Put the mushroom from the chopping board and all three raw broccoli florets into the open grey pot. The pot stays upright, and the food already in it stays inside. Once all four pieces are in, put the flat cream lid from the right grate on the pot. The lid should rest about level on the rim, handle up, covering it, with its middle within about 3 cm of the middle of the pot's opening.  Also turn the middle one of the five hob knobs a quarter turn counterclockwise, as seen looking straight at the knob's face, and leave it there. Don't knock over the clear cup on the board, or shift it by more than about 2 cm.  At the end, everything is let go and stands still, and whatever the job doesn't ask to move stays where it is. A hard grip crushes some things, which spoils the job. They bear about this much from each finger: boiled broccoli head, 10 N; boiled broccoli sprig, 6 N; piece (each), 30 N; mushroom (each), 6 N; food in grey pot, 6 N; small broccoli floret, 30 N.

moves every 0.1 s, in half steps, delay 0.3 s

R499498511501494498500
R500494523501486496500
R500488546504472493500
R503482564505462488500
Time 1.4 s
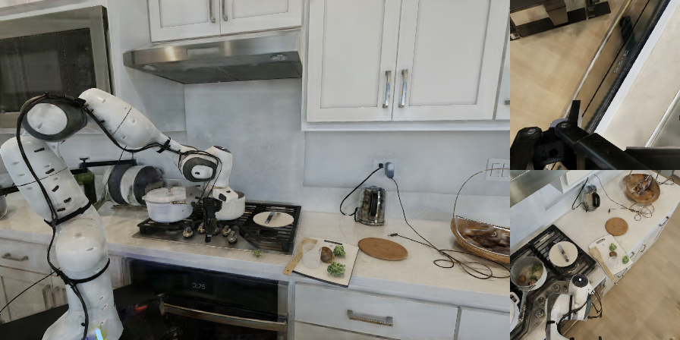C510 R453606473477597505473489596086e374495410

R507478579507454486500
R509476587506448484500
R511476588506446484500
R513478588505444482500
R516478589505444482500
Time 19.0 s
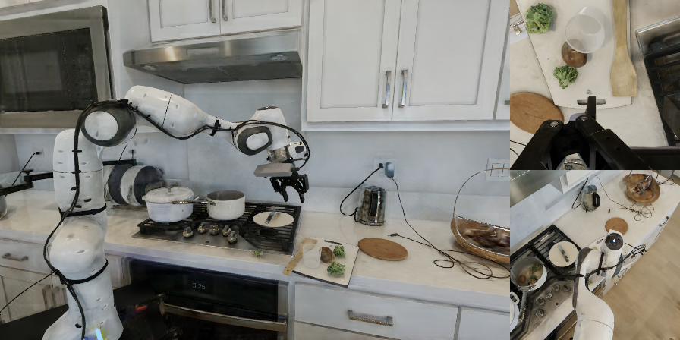C510 R538570468529594516422514561066e405500422

R589554507507522502500
R593552508506524500500
R596556511507524502500
R599556513509526502500
R599556513509526502500
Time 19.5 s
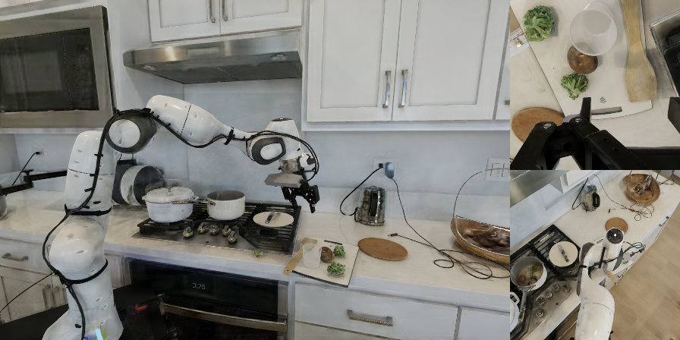C510 R548580469527595513429510570070e416505426

R599558513509526504500
R599558513509524504500
R594556512509524504500
R571538510509518502500
R565532510507516502500
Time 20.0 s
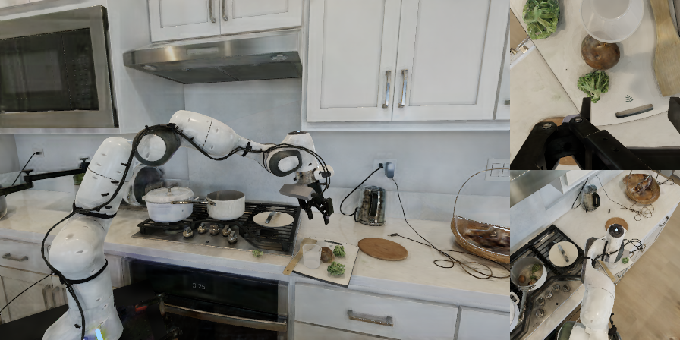C510 R564593471526596511442507581070e431517432

R558526509507514502500
R554522508507514502500
R552522507507512502500
R545520506507510502500
R536512505506506500500
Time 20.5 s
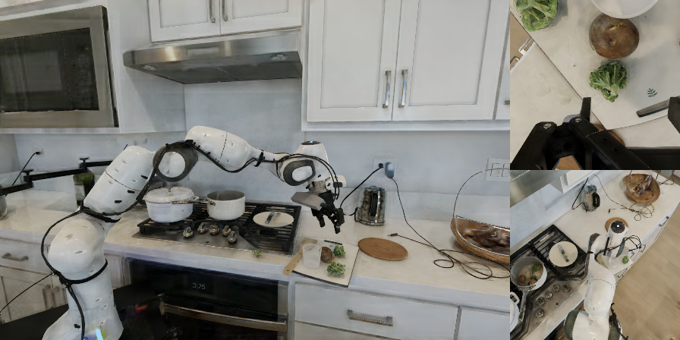C510 R574600472526596509451504587070e441528435

R533510506506506500500
R528508505506506500500
R526508505506506500500
R526508503506506500500
R526510503506506500500
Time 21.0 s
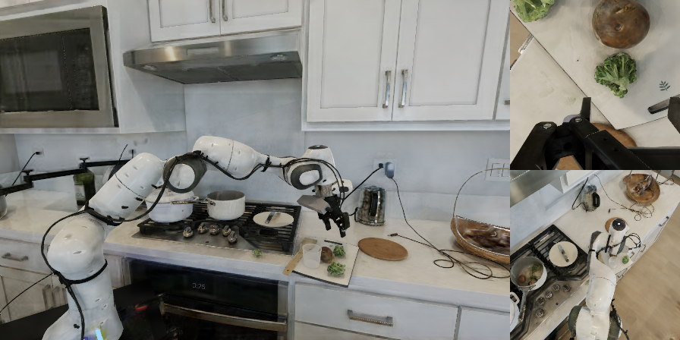C510 R579604473525596509455503589070e446536436

R523508502506504500500
R519504501
R515502502
R513498501
R509498502
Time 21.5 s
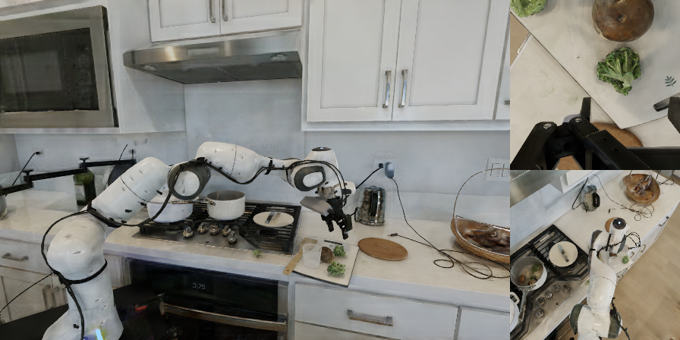C510 R582606473525596509458502591070e449541436

R508498500
R504500499
hold
hold
hold
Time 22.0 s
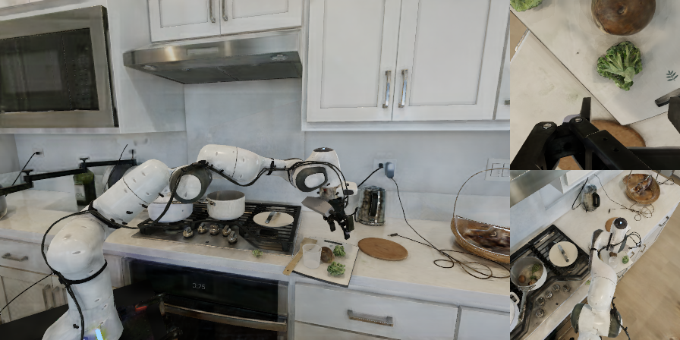C510 R583606474525596511459500591070e450543436

hold
hold
R499516498
R500532500499498502500
R500556500
R502570499
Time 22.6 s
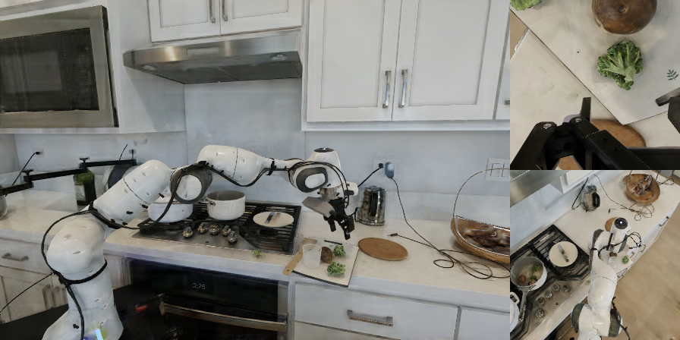C510 R583606474525596511458500591070e450544436

R504560501
R506552500
R504542501
R502536501
R501532502
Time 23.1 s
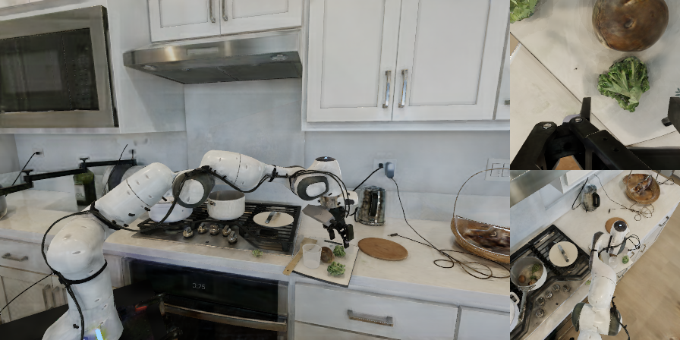C510 R583615473522597510458500591070e451547436

R501524502
R501520502
R499518502
R499520502
R499522504
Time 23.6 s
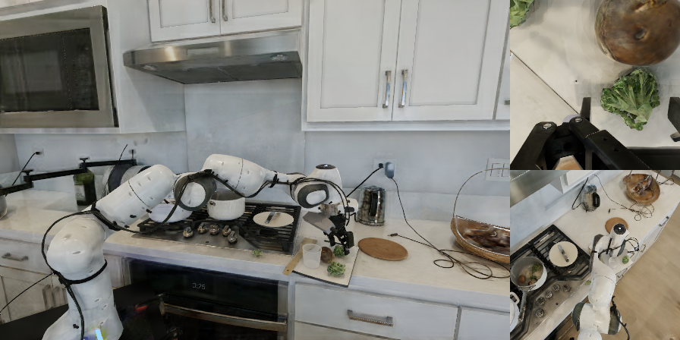C510 R584622473522597510458500591070e452549437

R499524504
R499518504
R499512504
R499506504
R500502506
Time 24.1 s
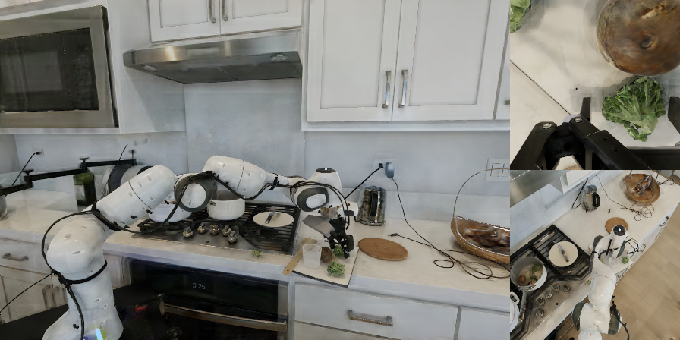C510 R584625473522597510458500591070e452549437

R500502506
R495502505
R493500506
R493498504
R492494502
